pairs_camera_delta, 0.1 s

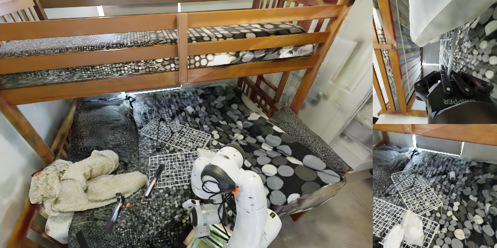R 27 345 1142, -18 -68 71, 2 72 70, 8. Camera 1192, -2 -75 -66

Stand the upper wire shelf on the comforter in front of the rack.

position x=+1 y=+0 z=-1 rotation rx=-0.3 ry=+0.0 rz=-0.1 grip=-8
